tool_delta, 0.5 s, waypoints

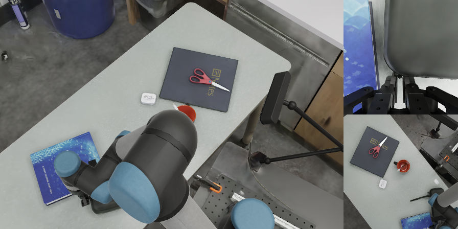R -306 1274 419, -2 100 -1, 39 0 -92, 7. Camera 1304, 0 86 51, 100 0 0

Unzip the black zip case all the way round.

R502500495500469500494
